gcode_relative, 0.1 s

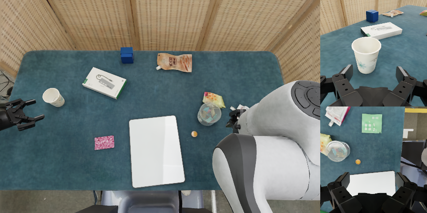R 334 -251 304, 1 -1 -100, -100 -3 -1, 85. L 490 502 77, 57 -69 -45, -77 -64 1, 80. Camera 218 -25 869, 36 -1 -93, 3 -100 2

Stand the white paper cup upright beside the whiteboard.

T2 G91 G1 X0.3 Y0.2 Z0.2 A-0.2 B-0.1 C0.1 S80.0
